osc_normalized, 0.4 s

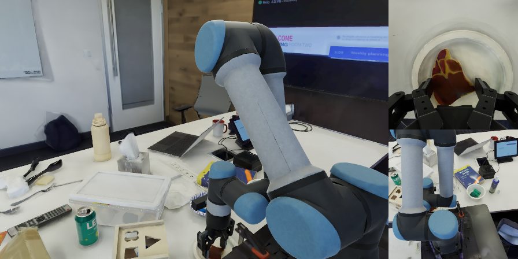R 314 69 23, 0 3 -100, -11 -99 -3, 63. Camera -83 559 667, 68 -65 -35, -68 -73 3

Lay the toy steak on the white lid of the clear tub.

[0.019, -0.001, 0.140, 0.000, 0.000, 0.000, 0.47]
